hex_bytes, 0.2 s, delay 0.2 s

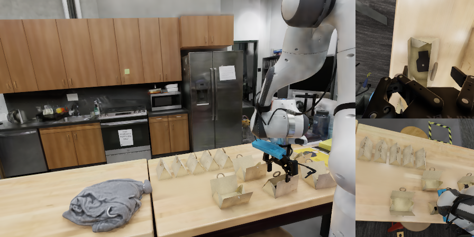R 402 475 721, 0 100 1, -38 -1 93, 89. Camera 539, -2 25 97, 100 7 0

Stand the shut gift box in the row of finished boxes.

8057FF801800800800001
